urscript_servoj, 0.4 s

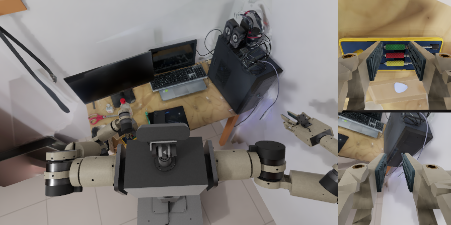R joints 130 26 -26 -118 -38 -113 -149, 174 -517 509, 79 4 -62, 31 -88 35, 21. L joints -112 -99 155 -110 -20 125 68, 315 210 42, 0 0 -100, -58 81 0, 35. Camera -188 -18 1236, 49 -1 -87, -5 -100 -2
servoj([2.2667, 0.4619, -0.4584, -2.0563, -0.6576, -1.9649, -2.6058]) # right
rq_move(184) # right
servoj([-1.9581, -1.7210, 2.7071, -1.9183, -0.3508, 2.1879, 1.1866]) # left
rq_move(138) # left

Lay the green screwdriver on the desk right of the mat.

rq_move(188) # right
servoj([-1.9458, -1.7115, 2.7156, -1.9018, -0.3372, 2.1578, 1.1938]) # left
rq_move(135) # left
